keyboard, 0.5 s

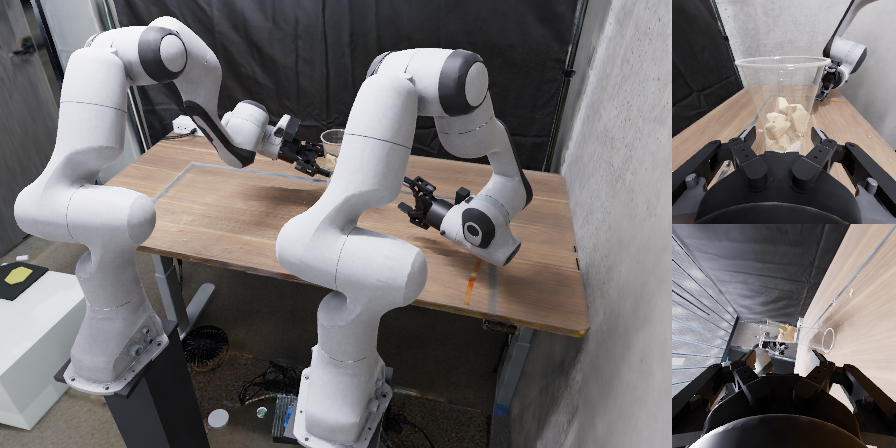R 174 704 1109, -71 -6 70, 7 98 16, 85. L -11 709 1264, 93 33 -14, -16 2 -99, 85. Camera 863, 0 59 81, 100 0 0

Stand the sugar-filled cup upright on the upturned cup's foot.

L> a60 r10 w11
